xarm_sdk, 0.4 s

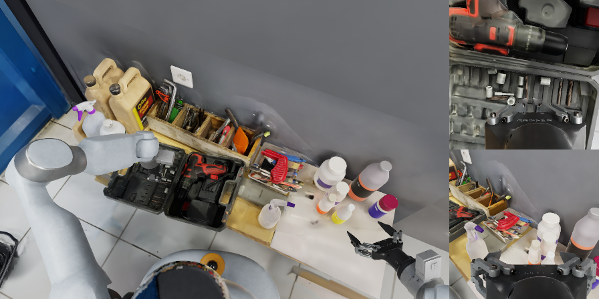R 297 -452 298, 74 31 -60, 38 -93 -1, 102. L 498 245 40, 0 0 -100, -100 6 0, 11. Camera 22 -46 1209, 48 3 -88, 8 -100 1
right.set_servo_cartesian([296.9, -452.1, 297.8, -179.2, -52.9, 21.4])
right.set_gripper_position(850)
left.set_servo_cartesian([498.1, 245.4, 39.8, -179.8, 0.0, -93.3])
left.set_gripper_position(91)

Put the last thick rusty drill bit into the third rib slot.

left.set_servo_cartesian([502.6, 244.8, 38.3, -179.7, -0.1, -92.9])
left.set_gripper_position(90)
